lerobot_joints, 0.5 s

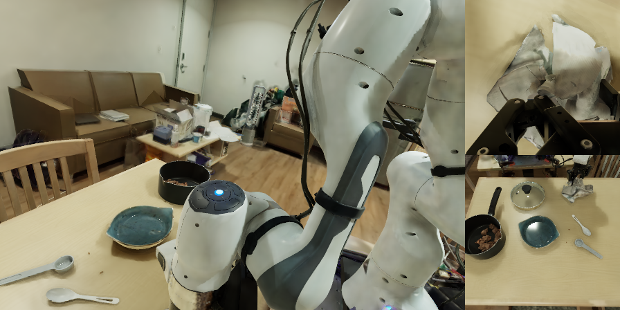R joints 22 20 13 -143 -17 163 34, 368 283 60, 1 0 -100, -29 96 0, 55. Camera 287 525 572, 25 -88 -40, -92 -35 20
{"j1.pos": 21.7, "j2.pos": 19.9, "j3.pos": 13.0, "j4.pos": -143.3, "j5.pos": -16.6, "j6.pos": 163.2, "j7.pos": 33.8, "grip.pos": 63}

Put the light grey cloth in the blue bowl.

{"j1.pos": 17.6, "j2.pos": 13.5, "j3.pos": 18.0, "j4.pos": -144.7, "j5.pos": -11.5, "j6.pos": 157.6, "j7.pos": 29.8, "grip.pos": 17}
